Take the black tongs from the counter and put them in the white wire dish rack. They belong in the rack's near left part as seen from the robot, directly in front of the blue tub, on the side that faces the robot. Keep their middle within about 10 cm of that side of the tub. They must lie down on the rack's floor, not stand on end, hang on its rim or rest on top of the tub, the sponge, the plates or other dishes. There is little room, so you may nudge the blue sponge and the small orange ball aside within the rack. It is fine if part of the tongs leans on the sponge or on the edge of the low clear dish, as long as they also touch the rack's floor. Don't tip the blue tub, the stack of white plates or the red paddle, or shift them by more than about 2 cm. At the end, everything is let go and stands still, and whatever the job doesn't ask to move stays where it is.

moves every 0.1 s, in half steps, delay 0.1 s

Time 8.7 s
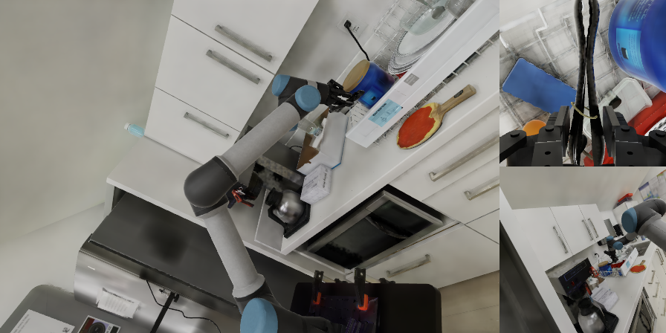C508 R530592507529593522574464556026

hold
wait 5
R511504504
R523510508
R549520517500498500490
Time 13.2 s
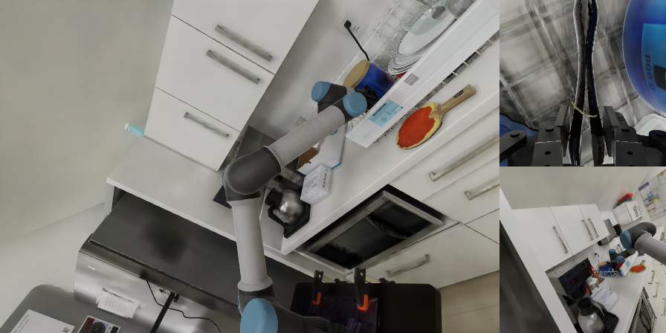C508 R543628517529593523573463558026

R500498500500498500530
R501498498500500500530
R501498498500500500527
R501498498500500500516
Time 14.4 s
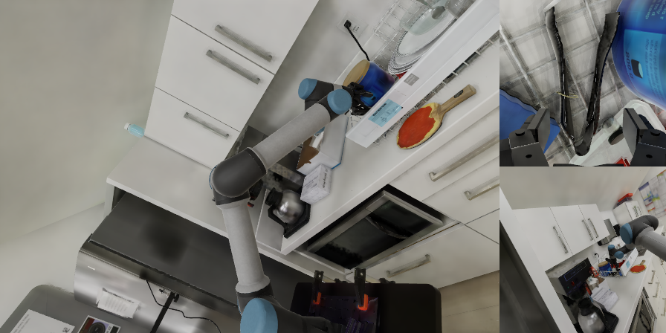C508 R537610514529593523572463558056

R450376474
R457400479
R472434484
R480462489
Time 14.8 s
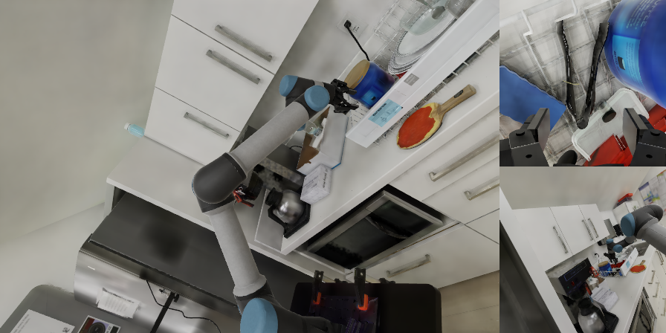C508 R532595511529593524572462558056

R489480494
R493492496
R497498497
R497502497
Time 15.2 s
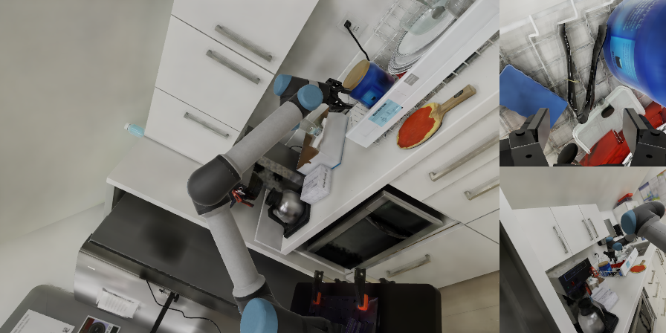C508 R531593510529593523572463558056

hold
hold
hold
hold
hold
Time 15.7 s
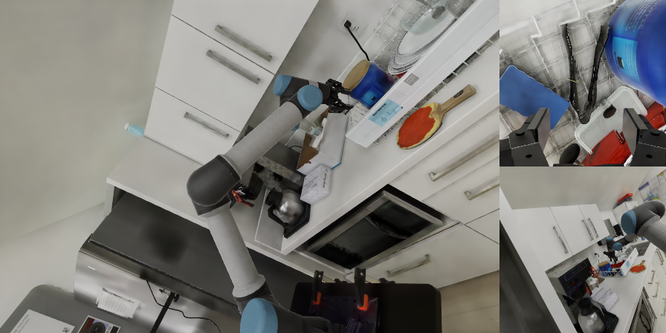C508 R530593510529593523572463558056

hold
hold
hold
hold
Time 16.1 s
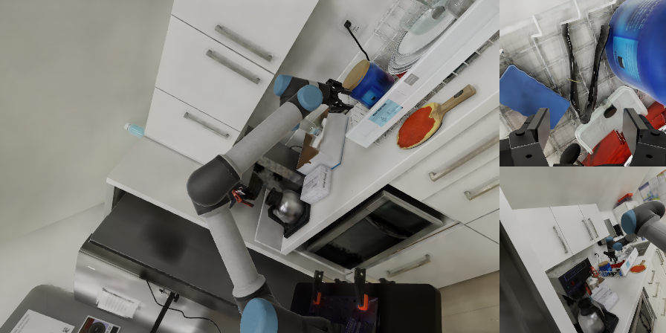C508 R530593510529593523572463558056

hold
hold
hold
hold
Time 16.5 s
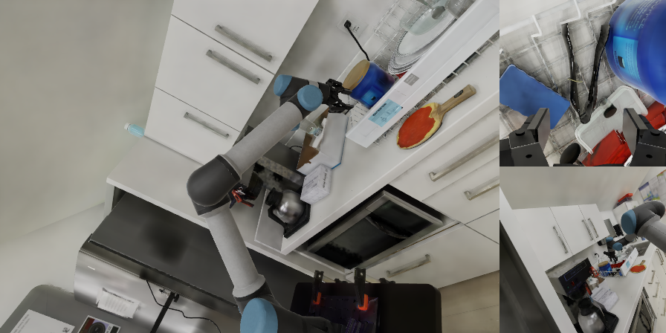C508 R530593510529593523573463558056

hold
hold
hold
hold
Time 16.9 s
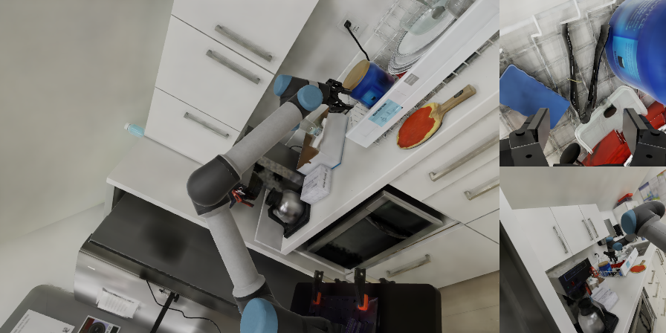C508 R530593510529593523572463558056

done
